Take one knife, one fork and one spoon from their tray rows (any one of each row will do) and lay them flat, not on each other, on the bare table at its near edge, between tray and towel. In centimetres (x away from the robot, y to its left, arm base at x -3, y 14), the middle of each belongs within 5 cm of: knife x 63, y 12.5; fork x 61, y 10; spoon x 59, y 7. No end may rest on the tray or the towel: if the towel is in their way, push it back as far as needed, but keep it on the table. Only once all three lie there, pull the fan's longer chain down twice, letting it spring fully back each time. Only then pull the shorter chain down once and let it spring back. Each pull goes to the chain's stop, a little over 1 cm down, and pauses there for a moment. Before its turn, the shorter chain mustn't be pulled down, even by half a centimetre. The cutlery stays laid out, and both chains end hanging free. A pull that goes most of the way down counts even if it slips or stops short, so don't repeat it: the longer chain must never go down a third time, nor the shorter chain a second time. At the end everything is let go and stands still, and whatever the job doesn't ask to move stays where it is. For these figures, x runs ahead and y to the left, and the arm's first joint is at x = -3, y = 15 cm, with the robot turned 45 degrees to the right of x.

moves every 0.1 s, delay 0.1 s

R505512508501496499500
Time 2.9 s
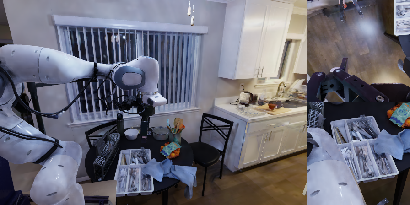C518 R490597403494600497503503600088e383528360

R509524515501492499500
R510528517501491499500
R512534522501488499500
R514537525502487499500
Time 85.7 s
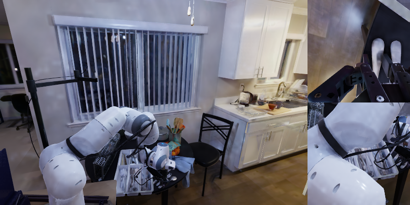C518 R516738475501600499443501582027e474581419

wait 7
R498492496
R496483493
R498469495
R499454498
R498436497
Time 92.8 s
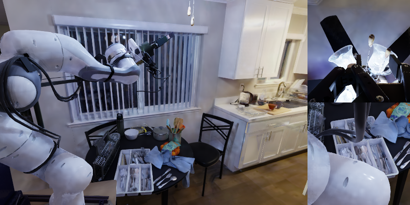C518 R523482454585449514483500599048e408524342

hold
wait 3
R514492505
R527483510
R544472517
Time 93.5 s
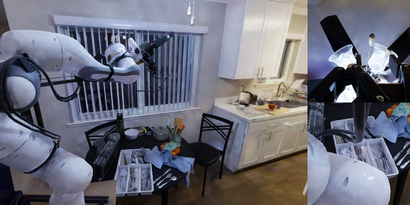C518 R524481453585450515483500599048e410523343

R558464524
R559465527
R555468528
R546473526
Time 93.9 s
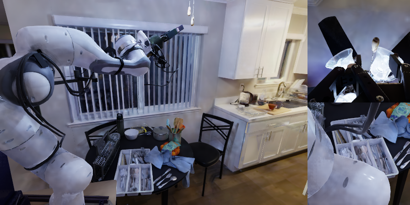C518 R538472457586450514483500599048e415521351

R538476522
R533478517
R531479514
R524484510
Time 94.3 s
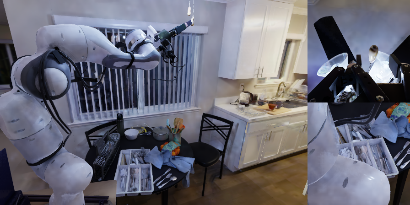C518 R547466461585450515483501599048e421520360

R517489508
R511494507
R508497506
R507498505
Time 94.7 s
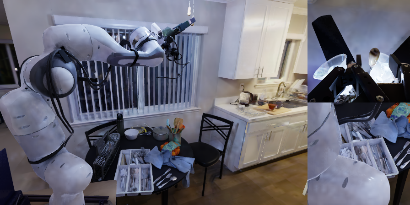C518 R550465462585449515483501599048e424521363

R506498503
R505499502
R503500501
hold
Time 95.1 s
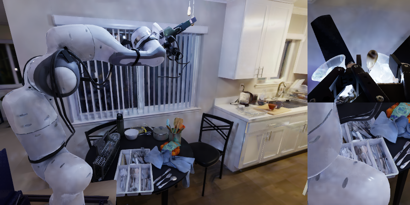C518 R551464463585449515483501599048e424521365

hold
hold
hold
hold
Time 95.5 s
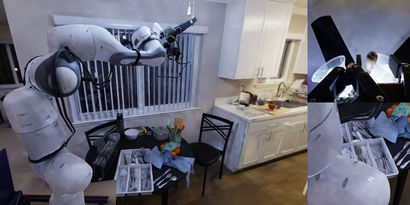C518 R551464463585449514483500599048e425521365

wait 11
R501502497
R503503495
R503503495
R502503496
R500503498
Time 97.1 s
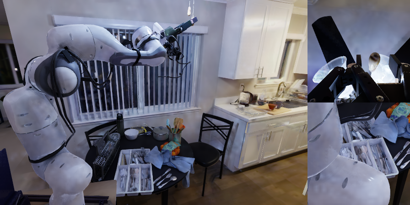C518 R552464462585450514484500599048e425521365

R499502499
R499502500
hold
hold
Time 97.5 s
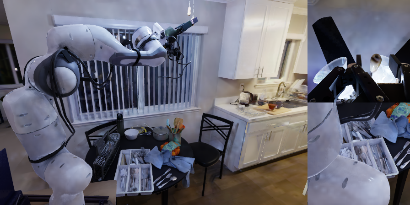C518 R552465462585450514484500599048e425521364

R499500500501499499460
R499499500501499499460
R499499501501499499460
R500499501500500499464
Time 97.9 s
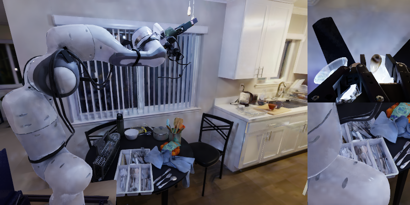C518 R552465462585450514483500599028e424521364

R500499501500500499473
R500499501500500500482
R500499501500500500485
R500499501500500500485
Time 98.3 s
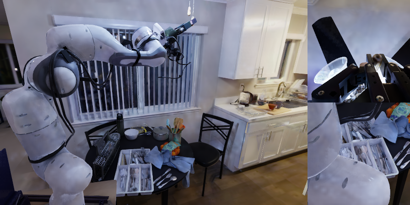C518 R552465462585450515483500599016e424521364

R500499501500500500485
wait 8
R501507502
R501516503
R502522504
R503528504
R503531504
R502529504
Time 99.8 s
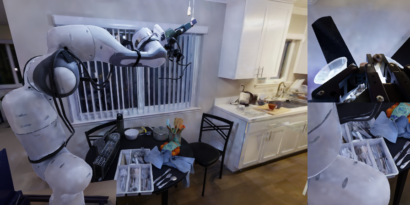C518 R552467462584448515483500598016e424521364

R502528504
R502528503
R502530503
R503533504
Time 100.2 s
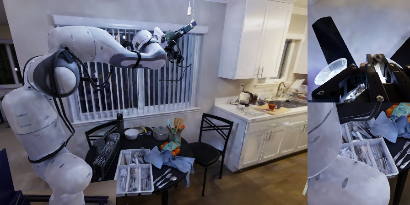C518 R552468463584447514483499598016e424521364

R504536504
R504537504499500503490
R505537504499500504490
R505537504498500504490
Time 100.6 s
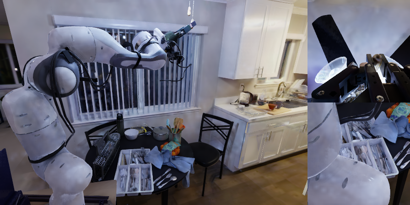C518 R552468463583446514483499599016e424521364

R505537504498500504490
R505537504498500505490
R506537504498500505490
R506537504498500505490
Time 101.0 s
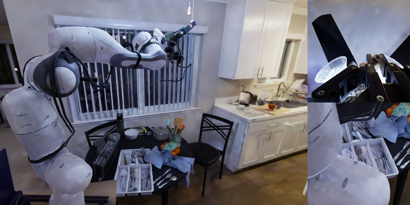C518 R552468463583446514483499598016e424521364

R506537504498500505490
R506537504498500505490
R506537504498500505490
R506537504498500505490
R505529502498500505490
R504521501498500505490
R503513500498500505490
R503505499498500505490
R502498498498500505490
R502491497498501505490
R504495498498501505490
R505501499498501504490
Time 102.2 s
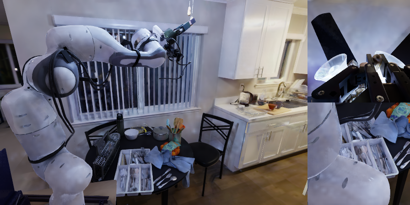C518 R551465462584447515482499598016e424521364

R505501499498501503490
R505501499498501503490
R505501499498502503490
R505501499498502503490
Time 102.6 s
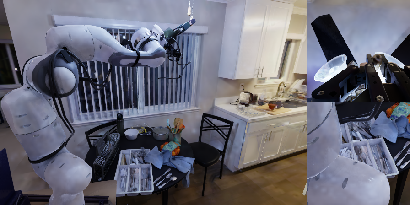C518 R551465462584448515482499598016e424521364

R505501499
R504501499
R503501500
R502501501
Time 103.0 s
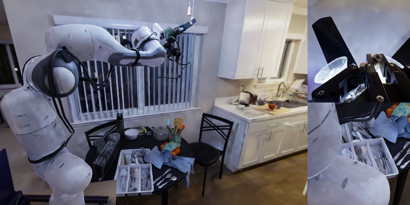C518 R552465461585450515483500599016e424521364

R502501502
R501501502
hold
hold
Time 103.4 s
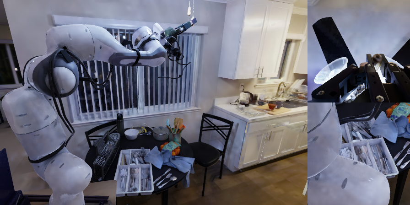C518 R552465462585450514483500599016e424521364

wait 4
R500509502
R501517503
R501517502
R501523503
R502527502
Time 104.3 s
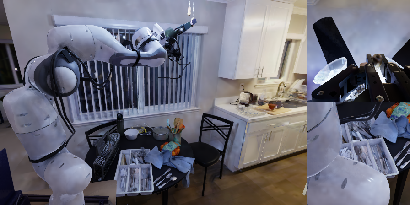C518 R552466462585450514484500599016e424521365

R502529502
R501526501
R501525501
R501527501
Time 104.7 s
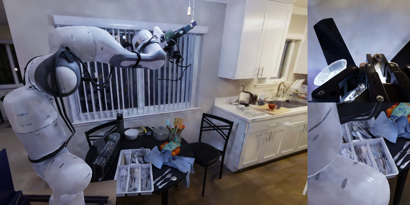C518 R553468463585450513485500599016e424521365

R501530502
R502533502
R503536502
R503537502500497502490
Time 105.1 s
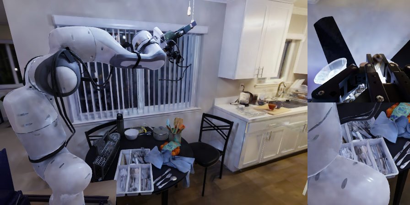C518 R552468463584448512486500599016e424521365

R504537502500497502490
R504537503500497503490
R504537503500497503490
R504537503500497503490
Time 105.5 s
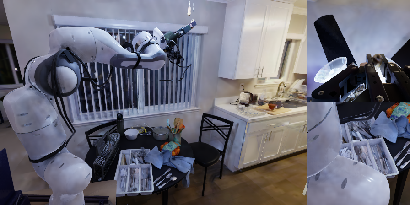C518 R552468463584447512486500599016e424521365

R504537503500497503490
R504537503500497504490
R504537503500497504490
R504537503500497504490
R504537502500497504490
R505537502500497504490
R504529501500497504490
R503521500500497504490
R502513499500496504490
R502506498500496504490
R501498497500497504490
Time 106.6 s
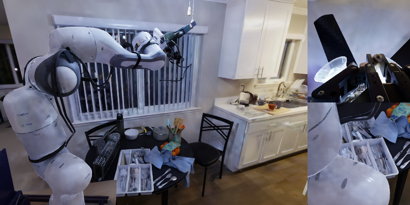C518 R552468463584447512486500599016e424521365

R500490496500497504490
R500493497500497503490
R501498497501497503490
R501502498501497502525
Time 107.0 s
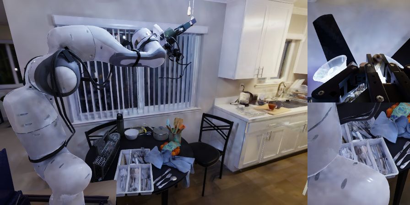C518 R552465462584448513485501599016e424521365

R501502498501498502525
R501502498501498502524
R501500496501498502516
R500499496501499501507
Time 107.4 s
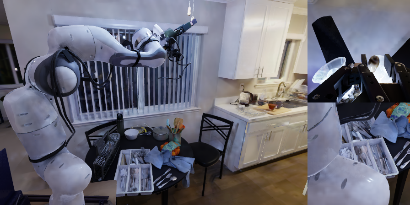C518 R552466463585449514484501599041e424521365

R500498495
R499497496
R499497497
R499498498
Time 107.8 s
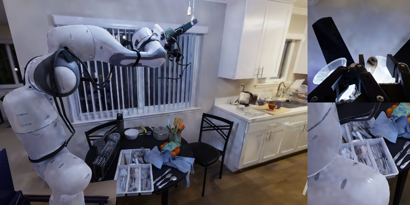C518 R552466462585450514484500599041e424521365

hold
hold
hold
hold
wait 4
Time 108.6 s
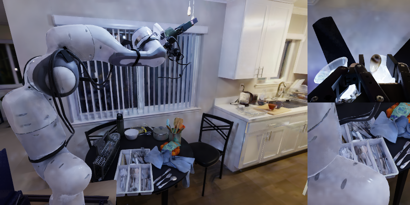C518 R552465462585450514483500599041e424521364

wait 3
R489501499
R479500497
R469498496
R462497494
R466491502
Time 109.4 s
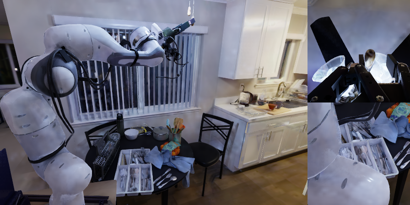C518 R547465463585450516480499598041e423520363

R473487512499503499500
R483483523499504499500
R490480531498504499500
R499477531498504499500
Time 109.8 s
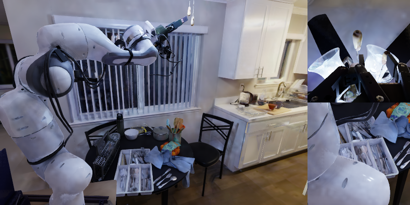C518 R540461468585451517479498598041e422520363

R507475530499505498500
R515477522499505498500
R519478516499504498500
R522479511498504499500
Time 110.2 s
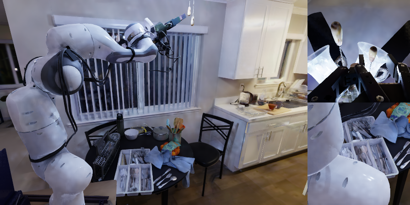C518 R542456475585450516480498598041e426521370

R524480507498503499500
R525480506498503499500
R526480506498502499500
R520484506497502499500
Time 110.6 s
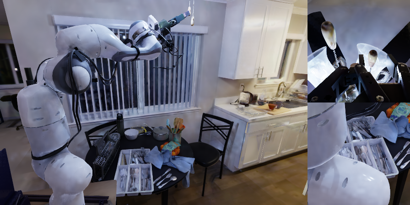C518 R547453476585450515481497598041e429522375

R514488505497502499500
R508491504497502499500
R505493502498502499500
R505494501498502499500
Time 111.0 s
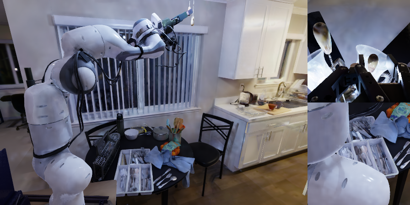C518 R549451478585450515481498598041e431523378

R504494500498503499500
R504496500498502499500
R503497500
hold
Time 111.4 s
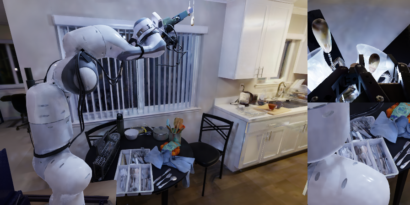C518 R550450477585450515483500599041e432523379

hold
hold
hold
hold
